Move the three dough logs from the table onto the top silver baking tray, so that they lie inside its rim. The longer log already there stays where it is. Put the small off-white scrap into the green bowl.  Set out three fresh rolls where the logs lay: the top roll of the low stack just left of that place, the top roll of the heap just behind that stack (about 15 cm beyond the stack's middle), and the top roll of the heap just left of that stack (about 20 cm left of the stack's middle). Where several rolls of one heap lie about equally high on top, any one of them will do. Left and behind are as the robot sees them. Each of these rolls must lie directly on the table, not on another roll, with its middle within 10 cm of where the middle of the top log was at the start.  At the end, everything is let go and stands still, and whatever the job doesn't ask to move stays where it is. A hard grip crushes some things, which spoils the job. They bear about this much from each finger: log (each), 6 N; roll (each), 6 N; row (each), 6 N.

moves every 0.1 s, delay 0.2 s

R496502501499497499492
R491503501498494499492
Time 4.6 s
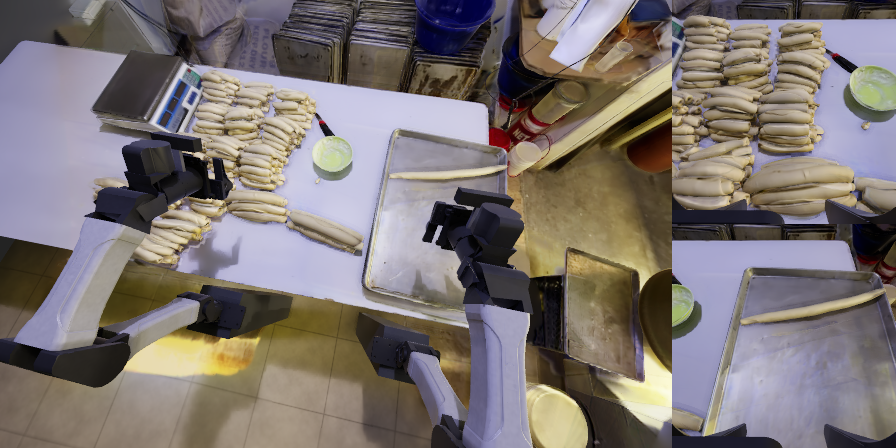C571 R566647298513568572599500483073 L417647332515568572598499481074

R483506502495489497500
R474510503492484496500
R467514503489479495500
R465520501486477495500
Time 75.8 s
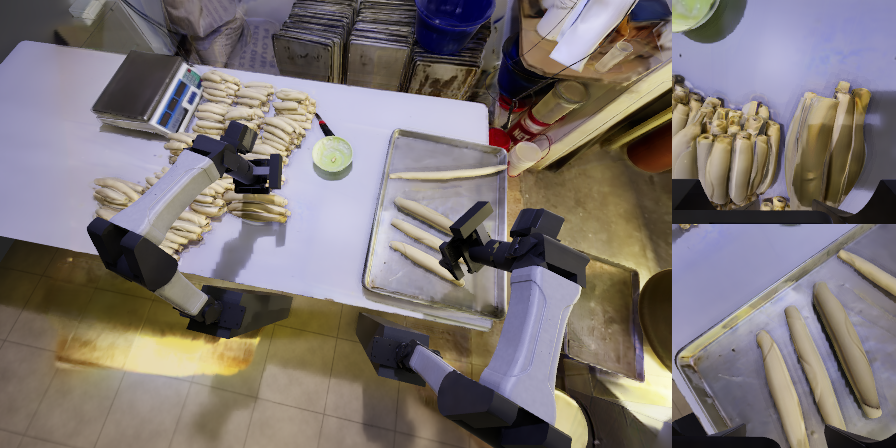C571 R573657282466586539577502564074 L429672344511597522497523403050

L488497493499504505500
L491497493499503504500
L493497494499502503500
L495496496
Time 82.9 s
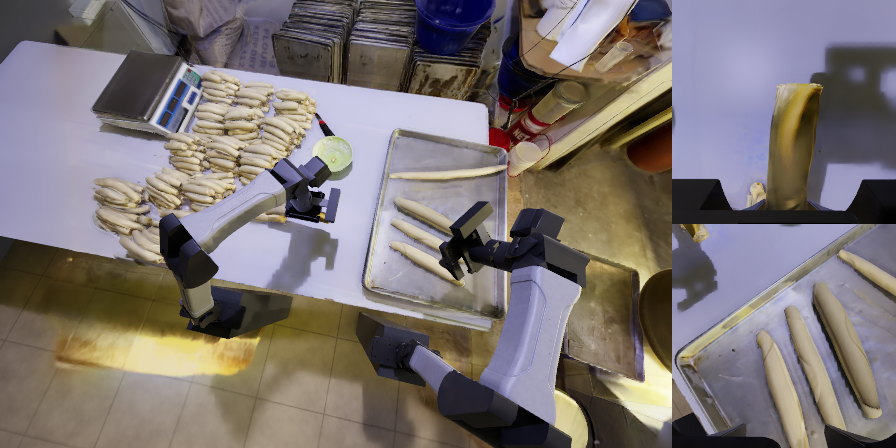C571 R573657282466586539577502564074 L467680323505600507481508402037

L537506480
L535509481500497499500
L523505487500497499500
L519507490501497499500
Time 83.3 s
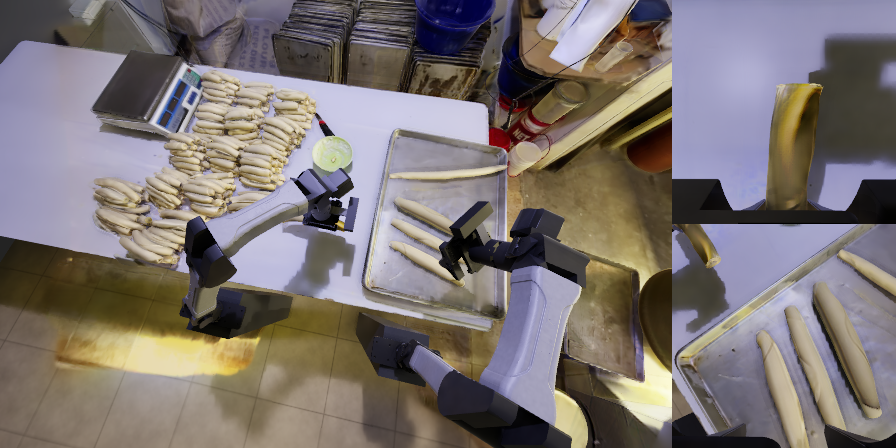C571 R573657282466586539577502564074 L480683317505600506480507402037

L517507493501497499500
L518508495501497499500
L516505498502497498500
L513504498502498499500
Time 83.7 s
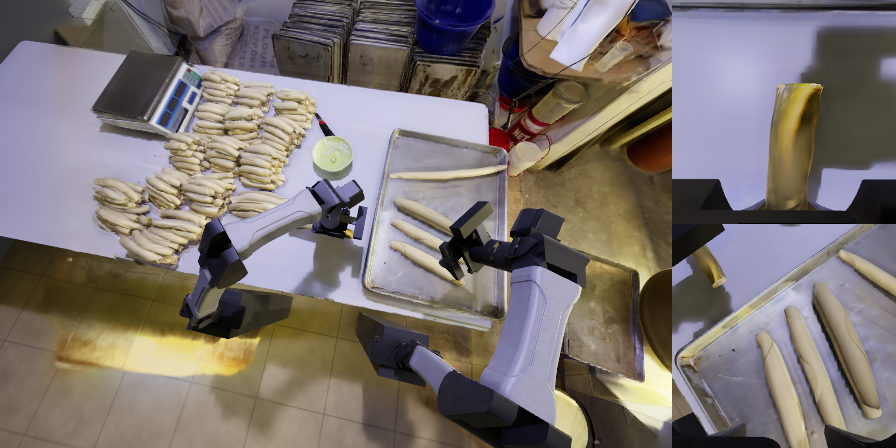C571 R573657282466586539577502564074 L484689313503600503480504402037

L509502499502498499500
L507503500501498500500
L506503501
L507502501501499500500
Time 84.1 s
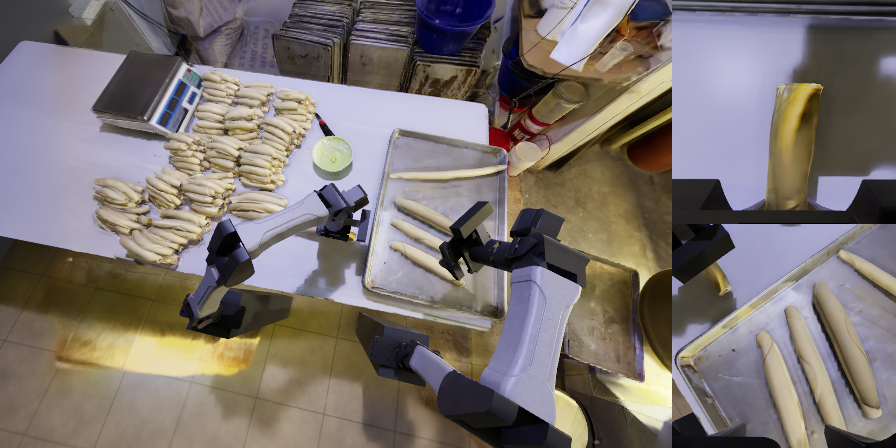C571 R573657282466586539577502564074 L486693312501600502481502402037

L506501500
L506501500501499499500
L505499499
L505499499
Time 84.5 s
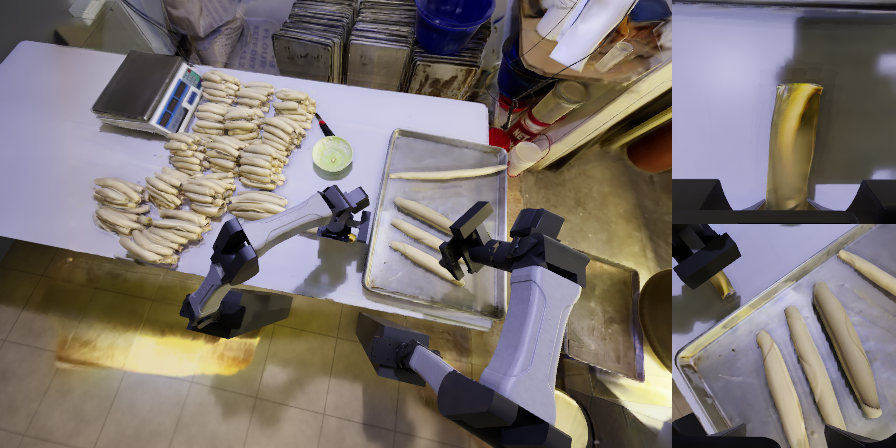C571 R573657282466586539577502564074 L486696312499600501481501402037

L505498499
L505498499
L505498499
L505498499
L505498499
L505498499
L503498500
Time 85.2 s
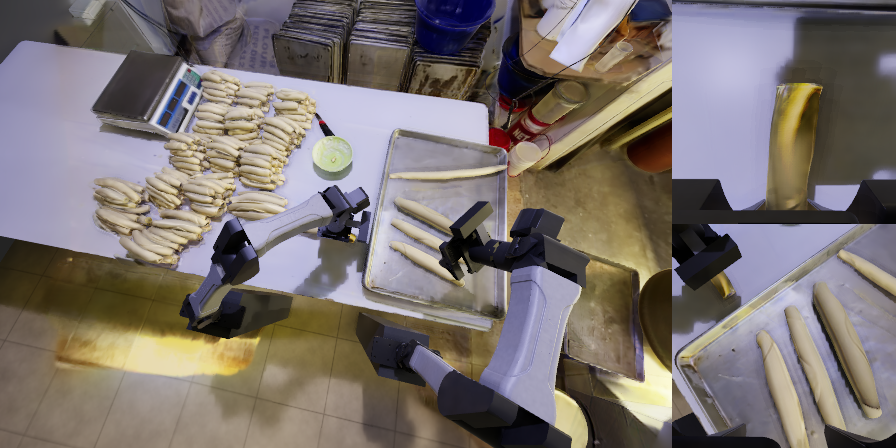C571 R573657282466586539577502564074 L486696312499600501482501402037

L502498501
L501498502
L501498502
L501498502
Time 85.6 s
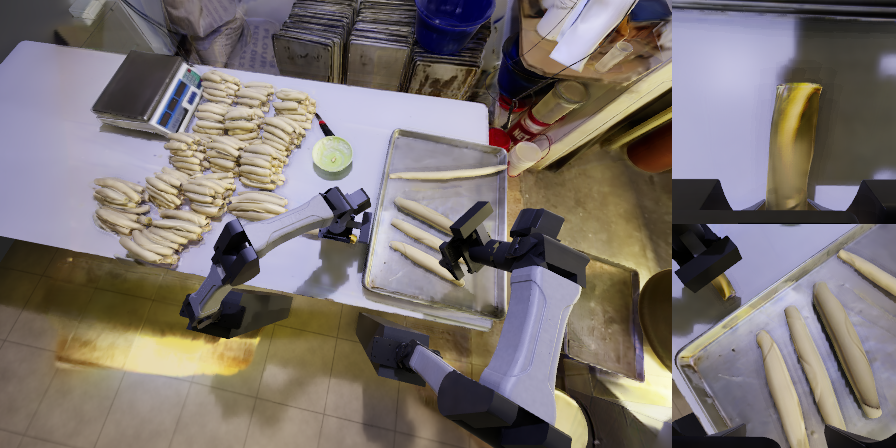C571 R573657282466586539577502564074 L487696311499600502482502402037

hold
hold
L498500499500500501514
L498500499499500502511
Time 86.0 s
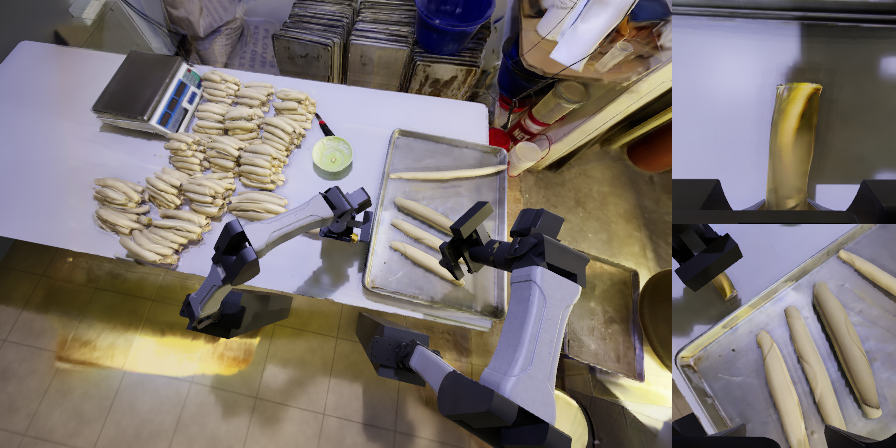C571 R573657282466586539577502564074 L488696312500600503482503402037

L498500499499500501506
L498501499
L496503497
L497503497
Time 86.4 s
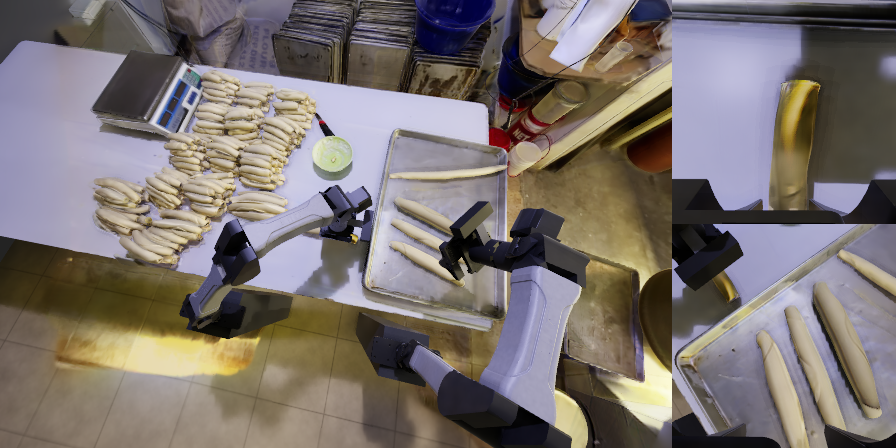C571 R573657282466586539577502564074 L489695312501600503482503402046

L496503497
L497503497
L497491497
L498477498
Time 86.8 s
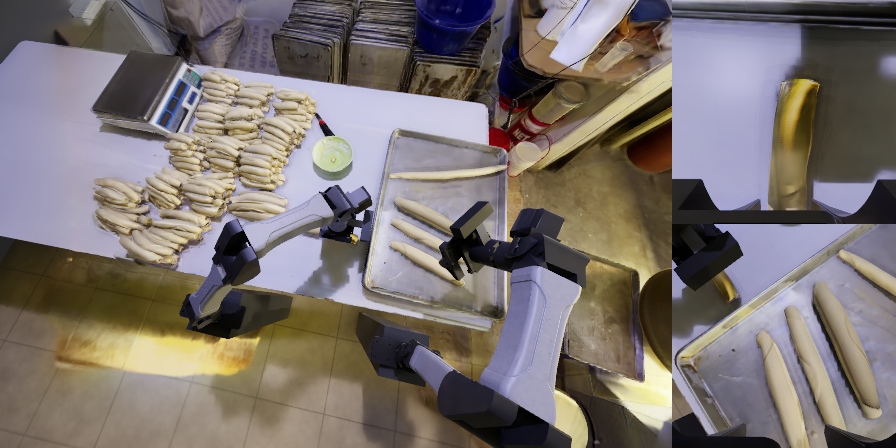C571 R573657282466586539577502564074 L488695312500600503482503402048

L495464503
L495455509502500498500
L485459515504500498500
L474465521505501498500
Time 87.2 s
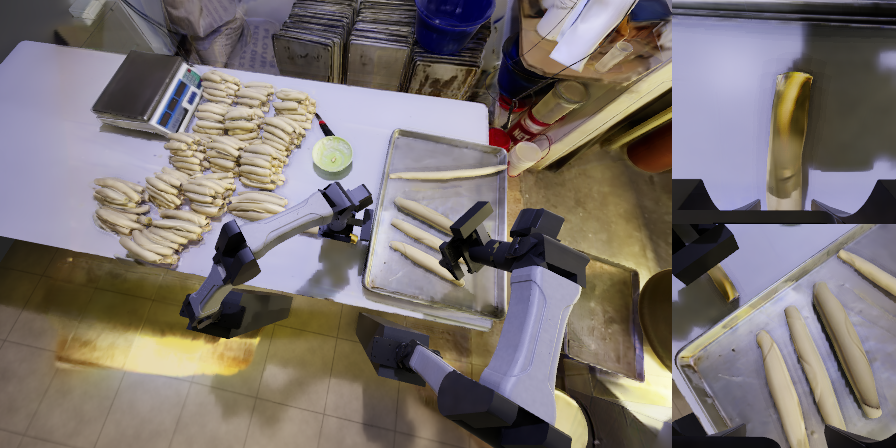C571 R573657282466586539577502564074 L488689312499600502482502402048

L467466528505501499500
L466463533506502498500
L470462535507502497500
L471462534508503497500
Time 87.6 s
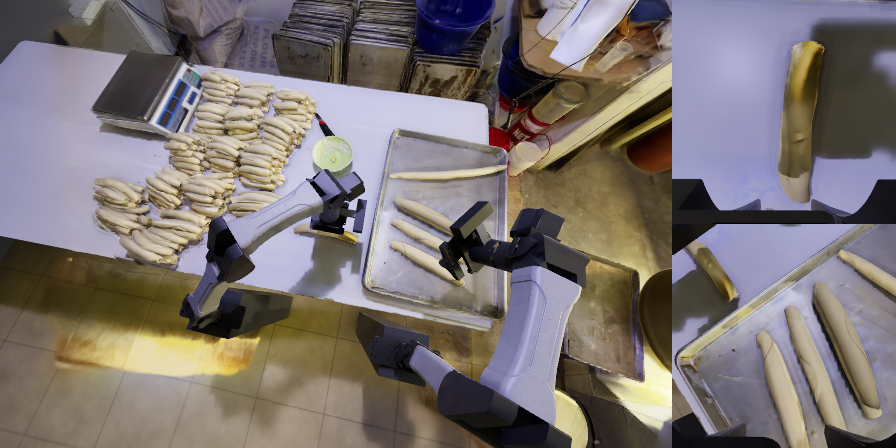C571 R573657282466586539577502564074 L480683317498600503483502401048

L472462533508504496500
L472462534509504495500
L471463536510504495500
L470465536510504495500
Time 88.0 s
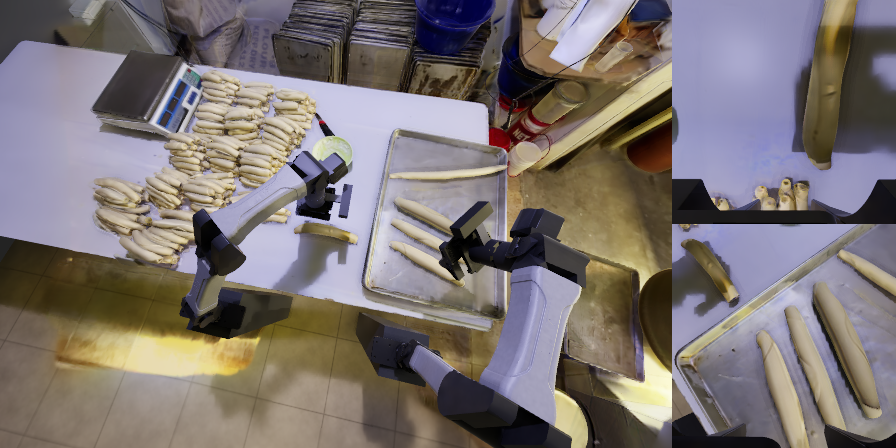C571 R573657282466586539577502564074 L470679327497600505484504401048

L470469536510504495500
L470473536510504496500
L471476537510504496500
L471479538511504496500
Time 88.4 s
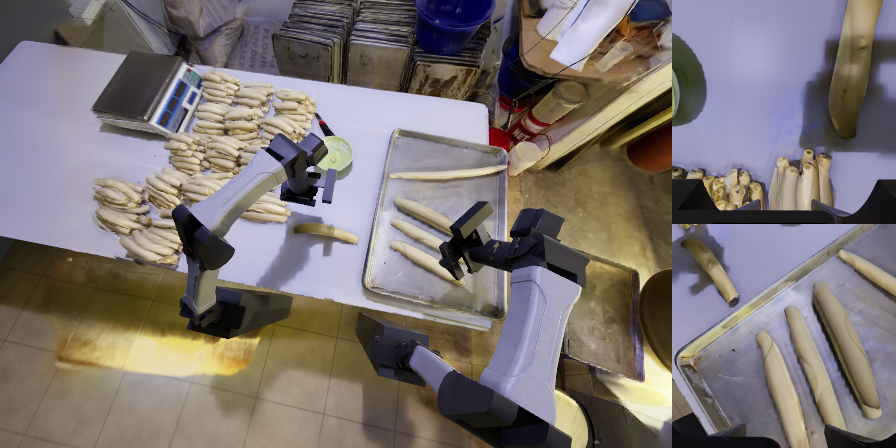C571 R573657282466586539577502564074 L460673336499600509484509402048

L471481538511504496500
L470481539511504495500
L471482539512504495500
L471483540512504495500
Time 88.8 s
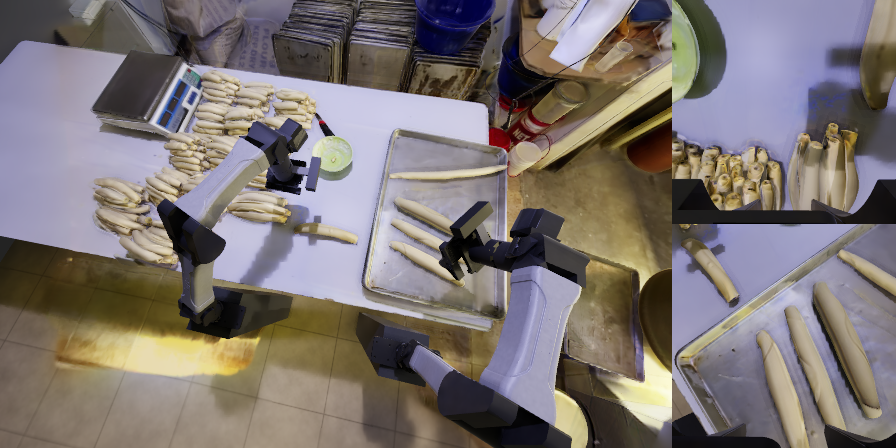C571 R573657282466586539577502564074 L450672346500599512483512402048

L473484539512505495500
L475484539512505495500
L485484529510505496500
L487486526509504496500
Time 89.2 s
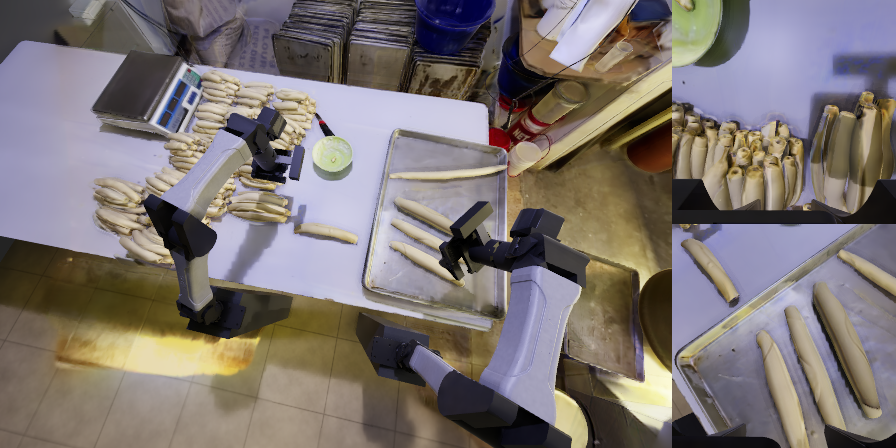C571 R573657282466586539577502564074 L438672356501598518483518403048

L489487524509504496500
L489488526509504496500
L490489523508503496500
L491490521507503497500
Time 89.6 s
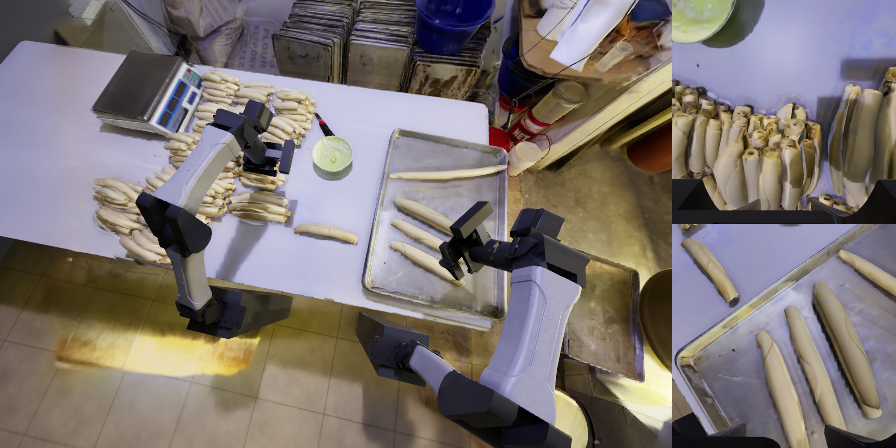C571 R573657282466586539577502564074 L432672362503598522482522404048

L494490519507503497500
L496491518506503497500
L497491519506502497500
L496492519506502497500
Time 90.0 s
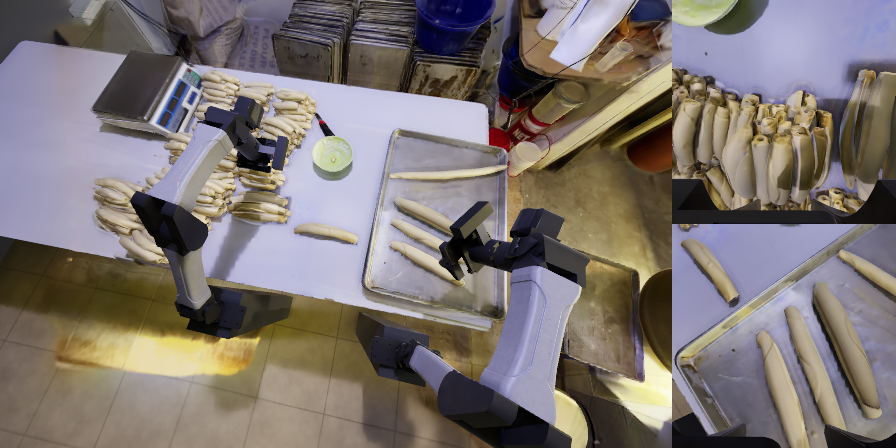C571 R573657282466586539577502564074 L428671366504597524481524405048

L496493518506502498500
L495494516505502498500
L497494515505502498500
L499494514505501498500
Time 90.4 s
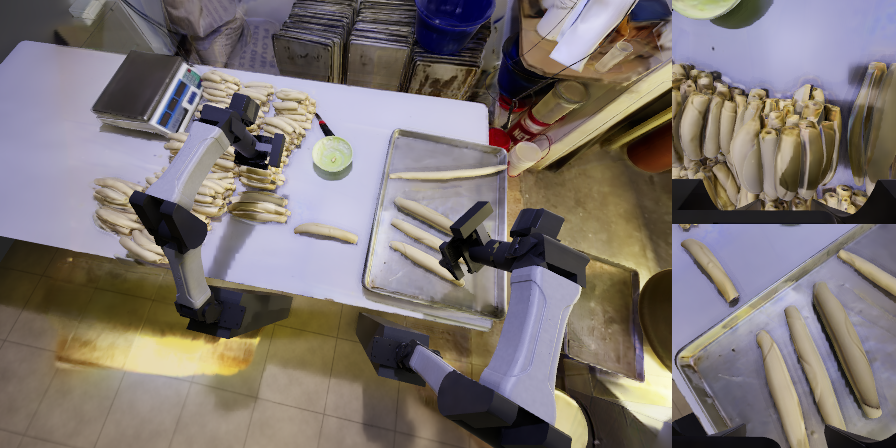C571 R573657282466586539577502564074 L426671368504597526481526405048

L501493512505501498500
L502493512505501498500
L502492512505501498500
L502492511505501498500
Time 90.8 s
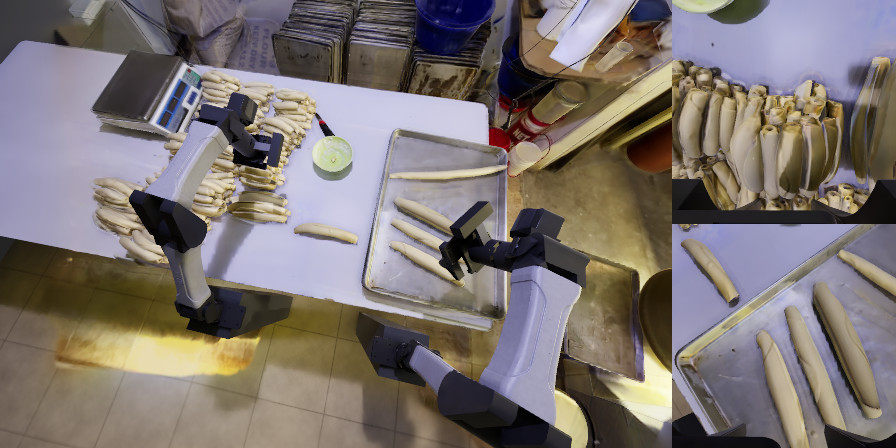C571 R573657282466586539577502564074 L425671369504597526481526405048

L502493510504501498500
L501496506503501498500
L500498503
hold
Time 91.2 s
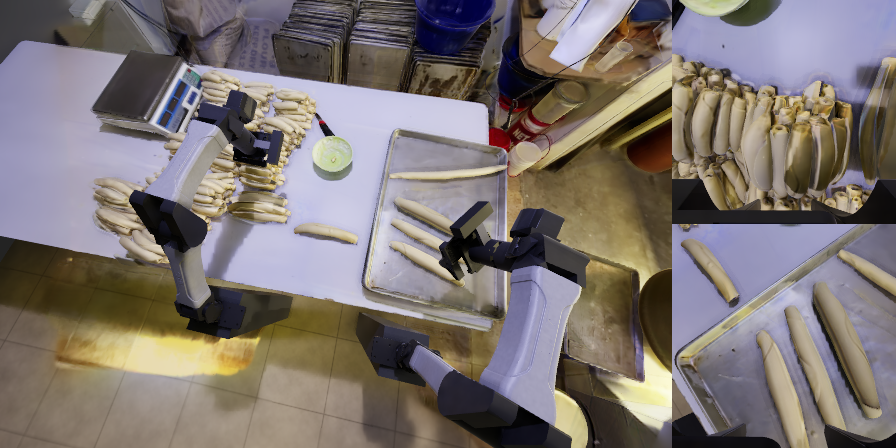C571 R573657282466586539577502564074 L426670371506596529480530407048

L500501498
L500501497
L499501496
L499501496
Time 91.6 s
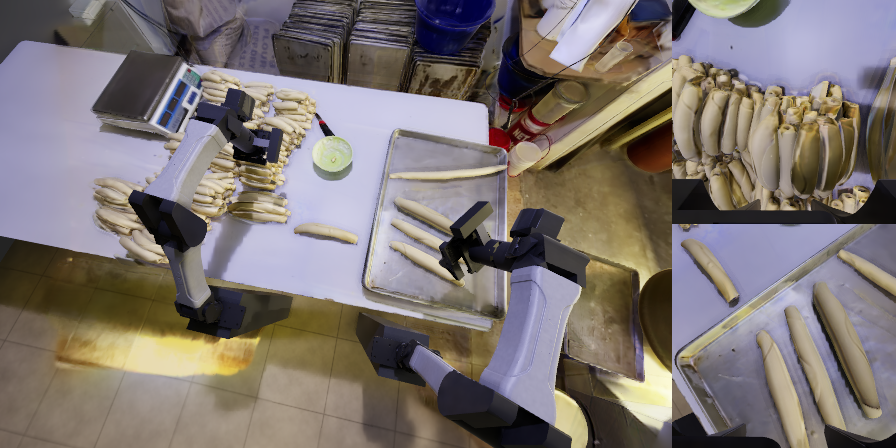C571 R573657282466586539577502564074 L426669373507595531480532407048

L499500497
L500497499
L500495500
L500495500
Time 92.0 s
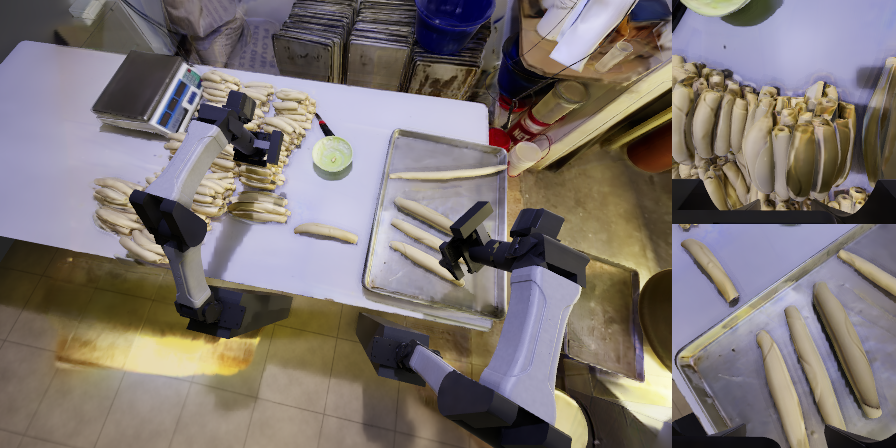C571 R573657282466586539577502564074 L426671372507595529480530407048

L500495500
L500495500
L500495500
L500495500
L500495500
L500495500
L500495500
L500496500
L500497500
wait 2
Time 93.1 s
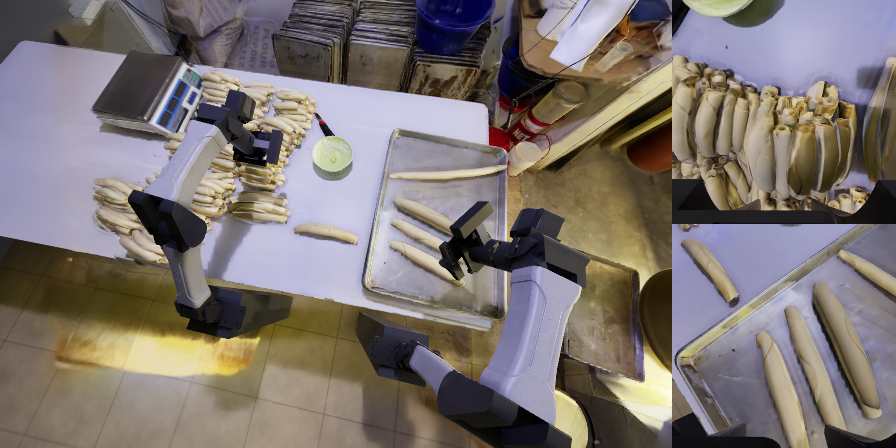C571 R573657282466586539577502564074 L426670372507595530480530407048

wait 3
L501508500498502502500
L501516501496503503500
L502523502495505503500
L502531502493506504500
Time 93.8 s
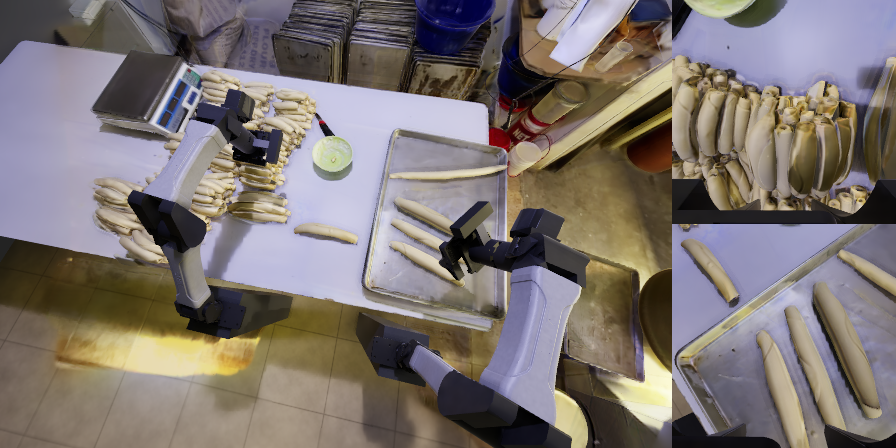C571 R573657282466586539577502564074 L426669372507595530480531407048

L502539501491505504500
L501543500491504504500
L501541499491502504500
L501533498493501503500
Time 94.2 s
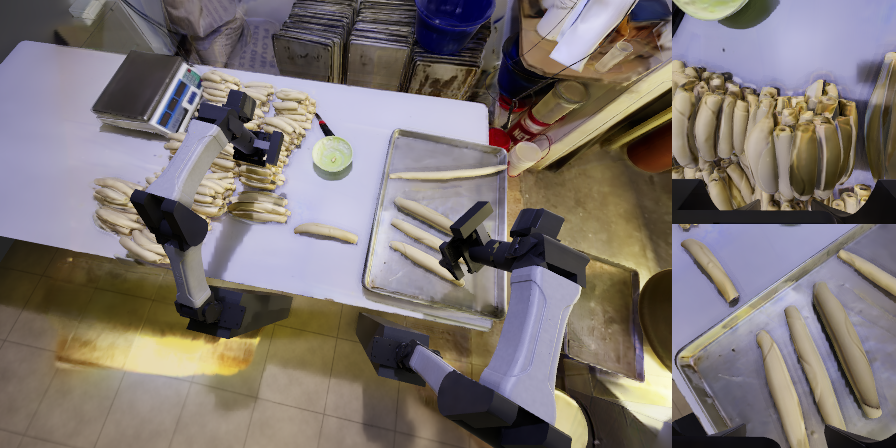C571 R573657282466586539577502564074 L426672373506596528475529408048

L501533498493501503500
L501533498493501503500
L501535497492501503500
L501537497492501503500
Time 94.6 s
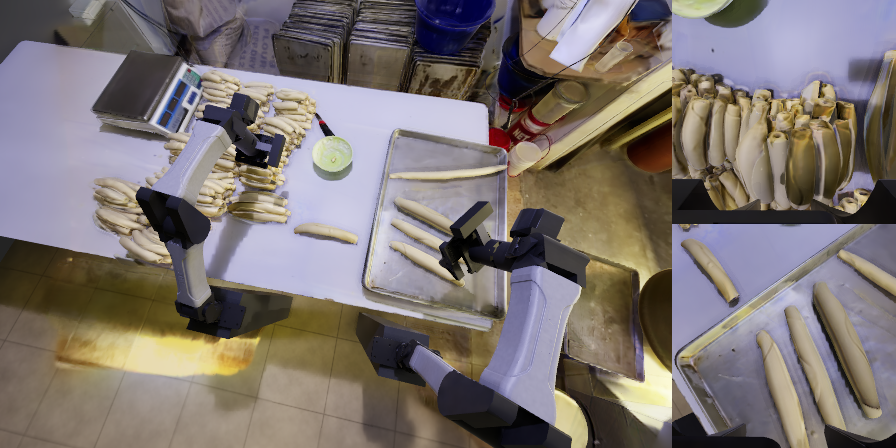C571 R573657282466586539577502564074 L426674373506596526474527407048

L501537497492501503500
L501532497493501502500
L501529497493501502500
L501528497494501502500
